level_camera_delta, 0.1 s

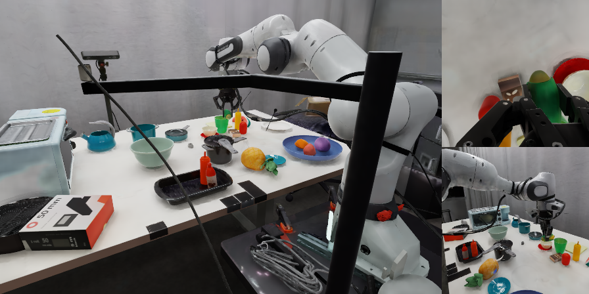R 30 359 1298, 1 100 0, -100 1 0, 36. Camera 485, 0 38 93, 100 0 0

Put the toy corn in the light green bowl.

R499500498500500500464
